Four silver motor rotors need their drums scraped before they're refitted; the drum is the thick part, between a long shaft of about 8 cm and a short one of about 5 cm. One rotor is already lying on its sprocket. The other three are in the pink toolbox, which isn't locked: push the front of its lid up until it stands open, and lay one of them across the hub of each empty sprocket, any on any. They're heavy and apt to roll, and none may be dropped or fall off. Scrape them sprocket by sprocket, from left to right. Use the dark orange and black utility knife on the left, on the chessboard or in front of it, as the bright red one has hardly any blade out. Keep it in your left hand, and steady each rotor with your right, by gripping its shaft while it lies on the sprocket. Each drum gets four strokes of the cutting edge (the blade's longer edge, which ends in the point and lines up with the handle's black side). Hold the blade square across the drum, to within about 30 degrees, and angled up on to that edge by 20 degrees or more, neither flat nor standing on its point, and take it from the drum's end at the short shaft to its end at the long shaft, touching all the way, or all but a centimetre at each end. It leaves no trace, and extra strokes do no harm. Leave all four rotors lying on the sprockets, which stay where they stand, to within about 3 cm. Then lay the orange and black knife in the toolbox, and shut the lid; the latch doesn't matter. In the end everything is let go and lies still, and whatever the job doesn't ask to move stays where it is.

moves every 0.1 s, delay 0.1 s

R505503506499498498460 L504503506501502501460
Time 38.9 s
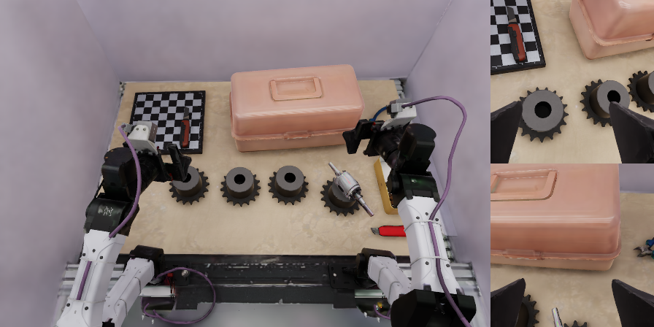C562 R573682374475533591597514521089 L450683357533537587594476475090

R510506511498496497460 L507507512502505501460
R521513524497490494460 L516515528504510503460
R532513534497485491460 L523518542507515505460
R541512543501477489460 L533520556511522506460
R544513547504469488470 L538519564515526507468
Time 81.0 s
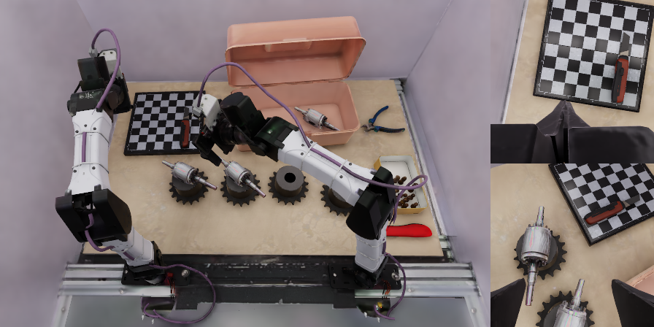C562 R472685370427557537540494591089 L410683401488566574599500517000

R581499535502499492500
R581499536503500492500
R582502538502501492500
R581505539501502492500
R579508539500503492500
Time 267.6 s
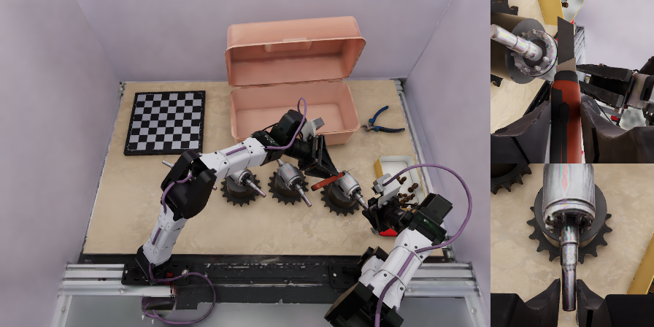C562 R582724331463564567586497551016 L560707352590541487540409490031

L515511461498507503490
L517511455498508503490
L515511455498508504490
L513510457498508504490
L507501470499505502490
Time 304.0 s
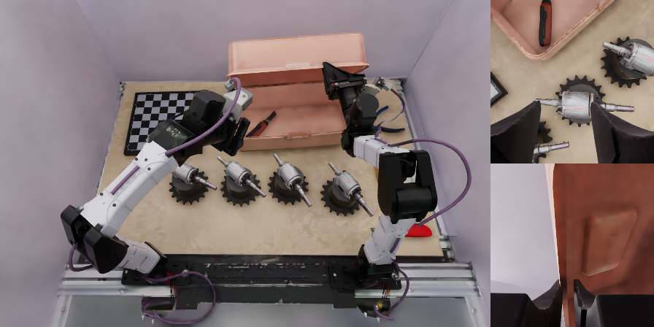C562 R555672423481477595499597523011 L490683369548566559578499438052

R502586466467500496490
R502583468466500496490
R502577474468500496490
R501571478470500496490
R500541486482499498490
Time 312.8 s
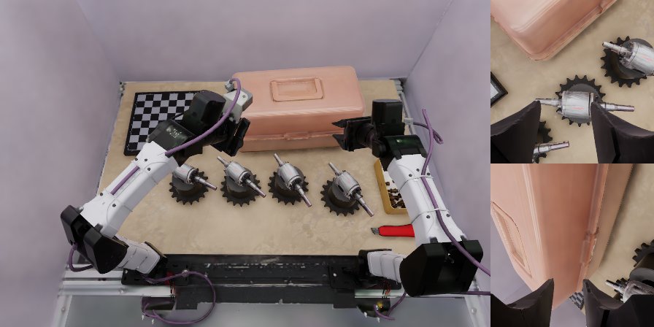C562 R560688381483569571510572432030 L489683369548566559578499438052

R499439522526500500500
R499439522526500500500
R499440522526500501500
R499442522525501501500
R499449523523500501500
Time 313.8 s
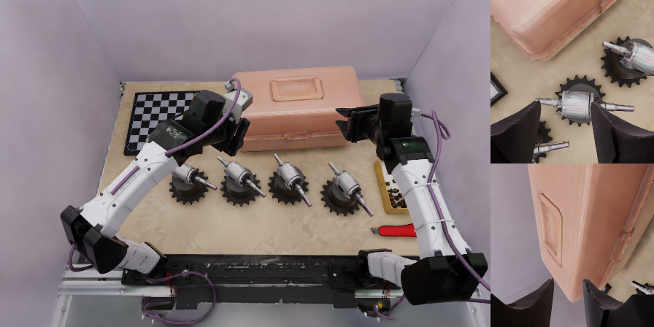C562 R560675384484555582510584446030 L489683369548566559578499438052

R500497507503500501500
R500501504
R499504501
R499505499
R499504498
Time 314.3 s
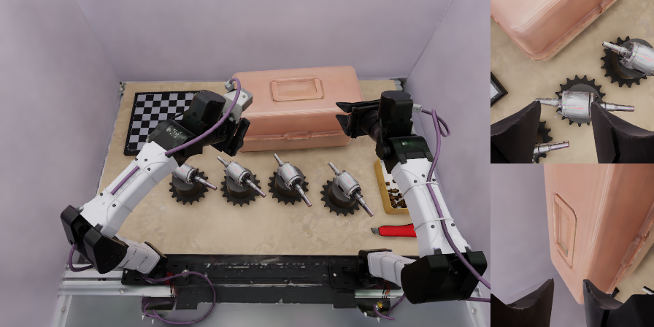C562 R559672386484550585510586451030 L489683369548566559578499438052

R499504498
R499504498
R499504499
R500504499
R500504499
R500504499
R500504499
R500503499
R500503499
R500502499
R500502499
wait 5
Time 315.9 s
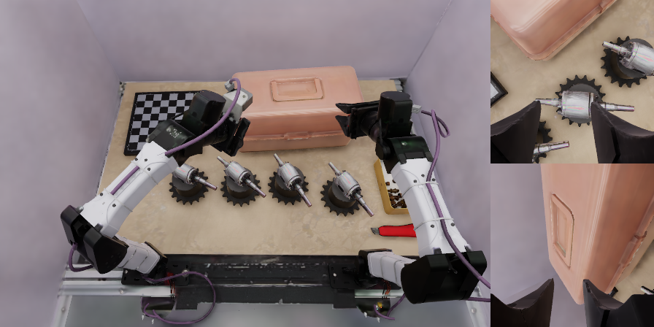C562 R559673386484551584510586450030 L489683369548566559578499438052

done
